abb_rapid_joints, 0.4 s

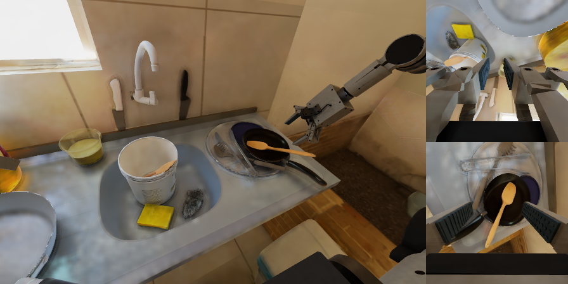R joints 72 48 101 82 -33 50 -81, 481 -472 158, 39 17 -90, 91 -24 35, 75. L joints -85 67 56 -94 29 -53 -5, 512 238 219, 45 -28 -85, 47 88 -5, 23. Base. Head -24 39. Camera 160 -19 484, 69 -35 -63, -39 -92 8
T_ROB_R: MoveAbsJ [72.2,47.7,101.0,82.4,-32.9,50.5,-80.6], vmax, fine, tool0;
T_ROB_R: g_MoveTo 74.8;
T_ROB_L: MoveAbsJ [-84.6,66.5,56.0,-93.8,28.7,-53.2,-5.2], vmax, fine, tool0;
T_ROB_L: g_MoveTo 22.8;
Set_base [0.0,0.0,0.0];
Set_head [-24.0,39.1];

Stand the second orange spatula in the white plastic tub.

T_ROB_R: MoveAbsJ [69.3,34.9,95.2,67.5,-26.7,64.2,-79.3], vmax, fine, tool0;
T_ROB_R: g_MoveTo 74.6;
T_ROB_L: g_MoveTo 23.5;
Set_head [-23.9,38.9];
